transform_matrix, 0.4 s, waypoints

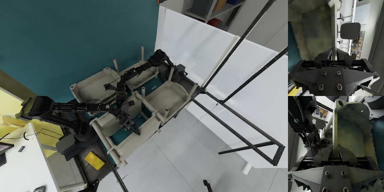R -112 201 260, -65 68 -34, 48 1 -88, 11. L -306 197 262, -85 -28 -45, -47 -2 88, 15. Camera -451 275 867, 43 -36 -83, -63 -77 0
right matrix: 0.589 0.477 -0.653 -0.112 0.737 0.015 0.675 0.201 0.332 -0.879 -0.343 0.260; gripper: 0.011
left matrix: 0.252 -0.466 -0.848 -0.306 -0.961 -0.019 -0.276 0.197 0.113 0.884 -0.453 0.262; gripper: 0.015

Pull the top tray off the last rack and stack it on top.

right matrix: 0.598 0.453 -0.661 -0.112 0.735 0.017 0.678 0.200 0.318 -0.891 -0.323 0.284; gripper: 0.000
left matrix: 0.241 -0.520 -0.819 -0.307 -0.962 -0.017 -0.273 0.197 0.128 0.854 -0.505 0.287; gripper: 0.000
